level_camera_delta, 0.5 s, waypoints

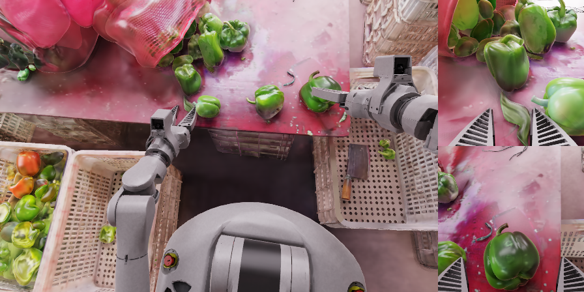R 228 660 350, -22 76 61, 97 22 7, 119. L -210 754 366, 13 56 82, 99 -2 -15, 49. Camera 772, -13 94 30, 99 13 0

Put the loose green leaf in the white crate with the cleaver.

R500500500500500500501 L475499504500500500499
